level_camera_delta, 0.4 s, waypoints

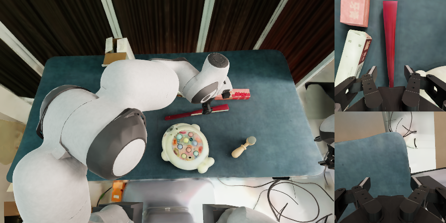R 568 718 153, 0 100 0, -15 0 -99, 81. L 152 798 390, 0 100 -1, 19 -1 -98, 54. Camera 875, -2 91 41, 100 2 0

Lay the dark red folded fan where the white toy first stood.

R500500500500500500500 L504551499500500499490
